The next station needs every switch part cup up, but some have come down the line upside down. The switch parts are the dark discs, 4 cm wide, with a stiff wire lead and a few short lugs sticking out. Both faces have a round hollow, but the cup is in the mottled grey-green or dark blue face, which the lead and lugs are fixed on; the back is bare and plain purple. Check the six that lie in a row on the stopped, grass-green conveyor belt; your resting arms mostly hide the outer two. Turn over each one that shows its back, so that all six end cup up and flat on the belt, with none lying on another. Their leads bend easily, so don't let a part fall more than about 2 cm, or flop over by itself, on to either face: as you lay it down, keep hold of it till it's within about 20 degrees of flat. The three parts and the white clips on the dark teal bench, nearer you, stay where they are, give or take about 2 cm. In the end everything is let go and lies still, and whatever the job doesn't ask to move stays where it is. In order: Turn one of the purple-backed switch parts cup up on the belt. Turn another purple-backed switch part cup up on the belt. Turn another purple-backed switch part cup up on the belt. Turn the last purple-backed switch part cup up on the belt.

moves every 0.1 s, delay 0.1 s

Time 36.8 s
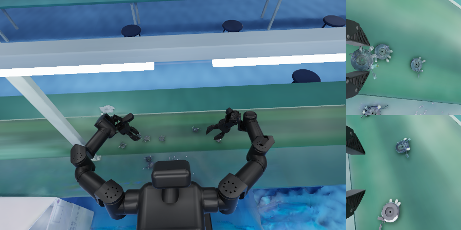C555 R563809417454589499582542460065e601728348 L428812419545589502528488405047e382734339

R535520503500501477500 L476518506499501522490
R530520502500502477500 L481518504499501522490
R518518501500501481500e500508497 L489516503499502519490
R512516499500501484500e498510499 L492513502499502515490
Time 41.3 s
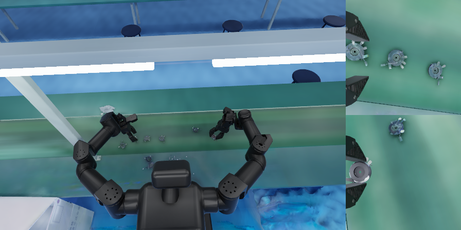C555 R566812418467594499590532470041e600729349 L425813420533594501525493403064e383732341

R452477496502496522490 L536476492502503479500
R452480493501496521490 L536478492502502479500
R449482493502496520490 L539481492502502479500
R447484493503496520490 L540483491502502479500
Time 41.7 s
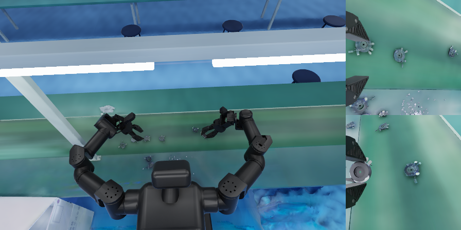C555 R546803416439580499577559476041e599730349 L441803417561579502518488402064e380735337

R447486492503496520490 L542485490502502479500
R447487491502497520490 L542486491503501479500e503523491
R446489491503497521490 L542488491503501479500e506526492
R447490491503497521490 L544488490502502478500
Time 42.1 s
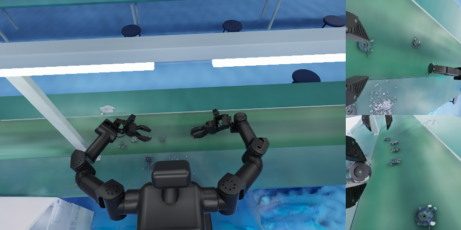C555 R524796413419559499558580483041e597736348 L458796414582557503512488402064e380742334

R449491492503497521490 L542491491502501478500
R449491493504498522490 L539493493503501478500
R453493494504498522490 L535496494503501479500
R457495494504498522490 L533496495502500479500
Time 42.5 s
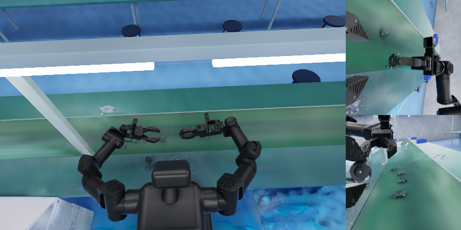C555 R503792411405531498531594490041e591745348 L475791410596528503506489401064e386753333

R467496497503499520490 L525498497501500482500
R476498497503500517490 L519501498501500485500
R485499500502501511490 L511500501501499489500
R490501499501500507490 L508501500501500493500
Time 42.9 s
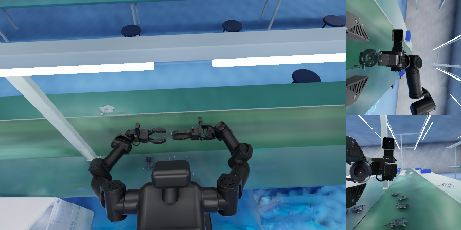C555 R491790409400505497505600496041e583751349 L485789409600504503503491401064e396762333

R495501500500500504490 L504501501501500497500
R498502500 L502500501
hold
hold
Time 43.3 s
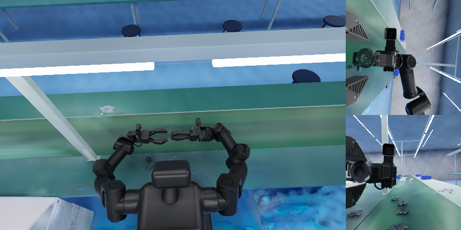C555 R489791409400500497500600496041e581753349 L486790409600500503503491400064e399765334

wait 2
L506499501
L511499502
L513499500
L512499500
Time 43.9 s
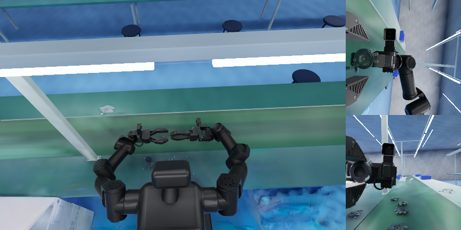C555 R489791409400500497500600496041e581753349 L488790410600500504504491400064e400765334

L509500500
L508499500
L505500500
L503500500
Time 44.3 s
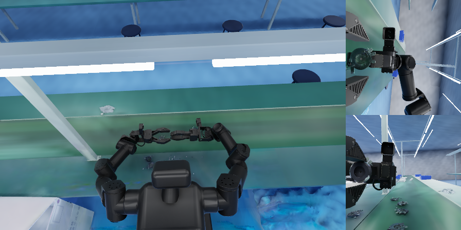C555 R489791409400500497500600496041e581753349 L491789410600499504504491400064e401765335

L502500499
hold
hold
hold
